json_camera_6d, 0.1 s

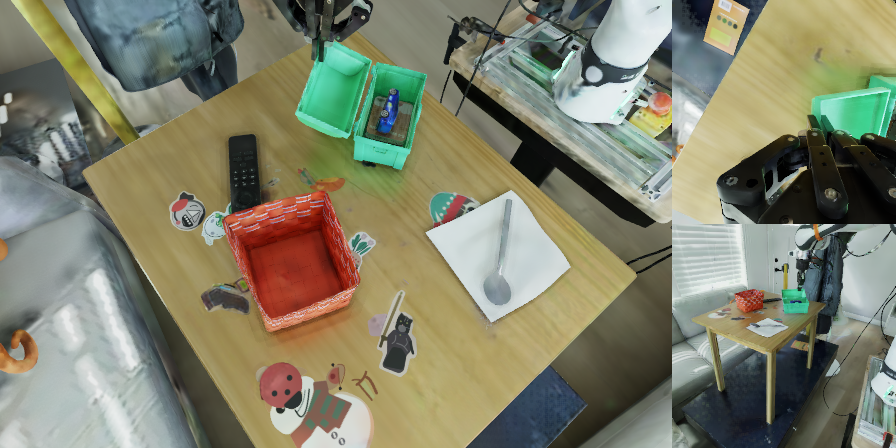R -23 -244 623, -7 47 88, 97 25 -6, 6. Camera 550, 0 -44 -90
{"arm": {"position": [-0.023, -0.244, 0.623], "rotation": [0.252, -0.845, 0.472, 0.965, 0.255, -0.059], "gripper": 0.006}}

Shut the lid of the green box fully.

{"arm": {"position": [0.008, -0.254, 0.612], "rotation": [0.228, -0.844, 0.486, 0.908, 0.364, 0.207], "gripper": 0.000}}
